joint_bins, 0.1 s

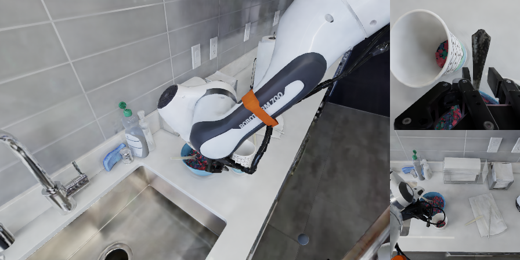R joints 19 25 15 -113 -28 112 21, 470 205 80, -13 -48 -87, -49 79 -37, 29. Camera 156 507 584, 67 -39 -63, -53 -85 -4

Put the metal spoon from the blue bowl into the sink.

128 128 128 128 128 128 128 78
